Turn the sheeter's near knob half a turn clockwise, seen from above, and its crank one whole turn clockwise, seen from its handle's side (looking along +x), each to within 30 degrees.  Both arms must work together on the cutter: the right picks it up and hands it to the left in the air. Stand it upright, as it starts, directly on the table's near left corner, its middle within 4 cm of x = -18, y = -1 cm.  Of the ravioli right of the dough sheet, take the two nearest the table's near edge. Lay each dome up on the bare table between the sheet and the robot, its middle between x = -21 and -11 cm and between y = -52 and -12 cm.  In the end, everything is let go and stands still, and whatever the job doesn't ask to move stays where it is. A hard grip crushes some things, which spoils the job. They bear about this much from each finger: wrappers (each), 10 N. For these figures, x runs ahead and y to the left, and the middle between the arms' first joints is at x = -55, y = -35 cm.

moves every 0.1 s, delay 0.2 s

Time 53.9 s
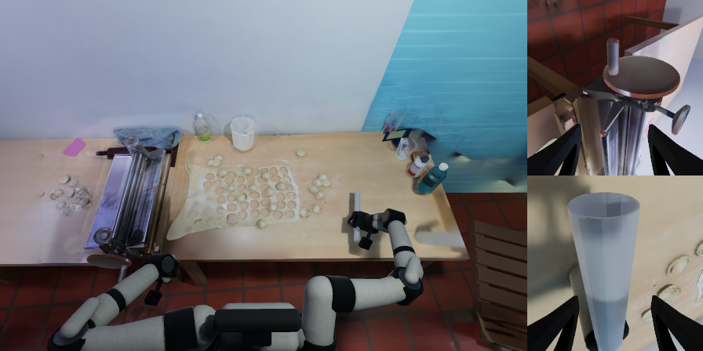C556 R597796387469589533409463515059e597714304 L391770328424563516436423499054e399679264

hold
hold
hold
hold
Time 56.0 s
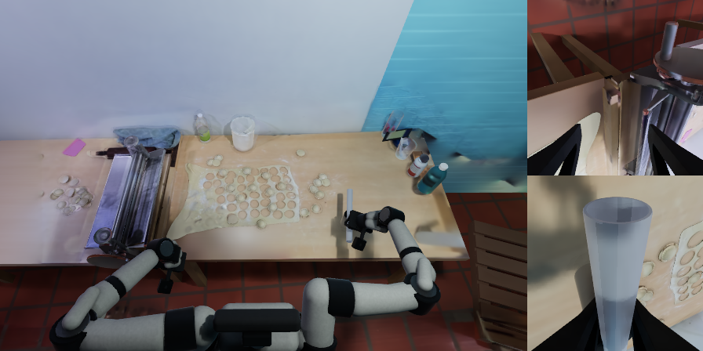C556 R584783380470591529408464515025e599700295 L407771337449585514414449500054e399678270

R465492497502499500490 L520501514498500488500
R465492497502498500490 L520501514498501488500
R464492497502498501490 L520502513498501488500
R464493497 L521502513498500487500
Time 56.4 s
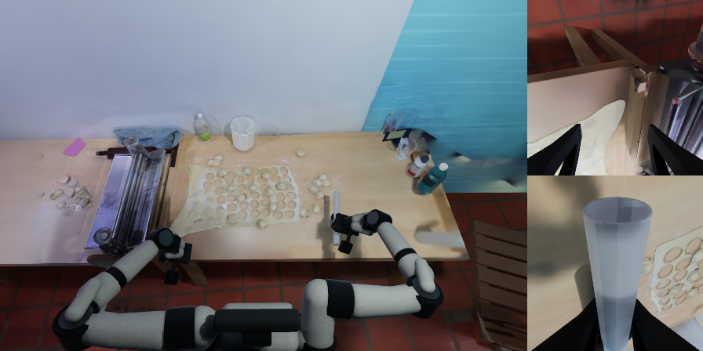C556 R570782377469591529407465512025e599697293 L415771343465593513407464500054e399678275

R464494496502499501490 L521502512498500487500
R464494496502498501490 L520501513498500488500
R463494496 L521501513498501487500
R463494496501498500490 L521501513499501487500
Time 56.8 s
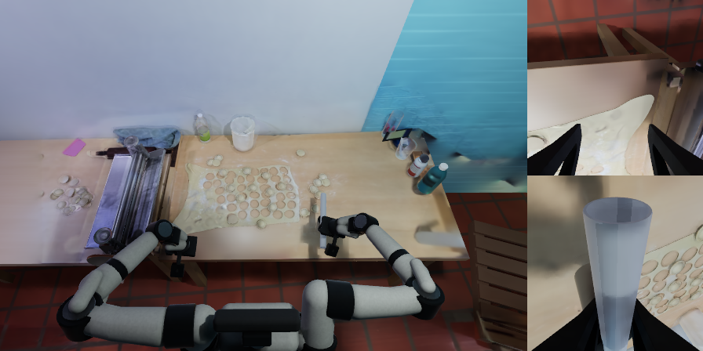C556 R557782374468591528407464510025e599697293 L423771349482598511402482500054e398679279

R461494496 L521502512498500487500
R458494496502498502490 L521502513498500488500
R458495495502498502490 L522502513498501488500
R459496495501498501490 L522502512498501487500
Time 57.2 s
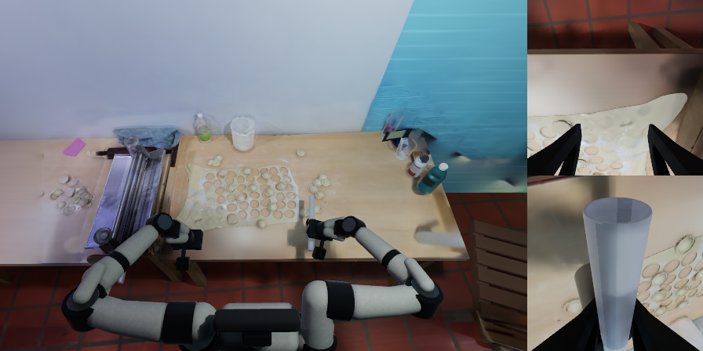C556 R544782371469591528406466508025e598697293 L431771354500599510400500500054e398681284

R459495495501497501490 L522502512498500487500
R459494495501497502490 L521502513498500487500
R458494494501498502490 L522502512498501487500
R458495493501498501490 L522502513498500487500
